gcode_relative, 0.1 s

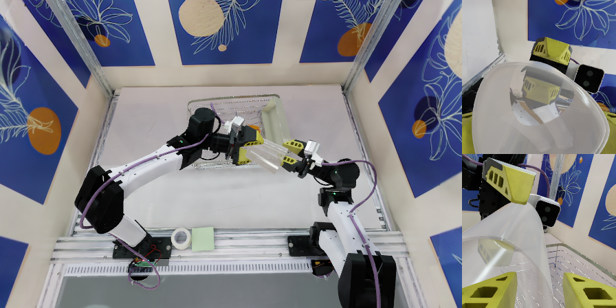R 230 -169 274, 47 87 12, 86 -48 19, 32. L 233 -89 280, -10 -98 -18, 5 -18 98, 78. Camera -171 -14 944, 50 1 -86, -1 -100 -1

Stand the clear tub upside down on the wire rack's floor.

T1 G91 G1 X-1.9 Y-5.2 Z0.1 A0.0 B-0.1 C-0.2 S32.3
T2 G91 G1 X8.7 Y10.7 Z0.0 A1.3 B-0.9 C1.2 S73.8
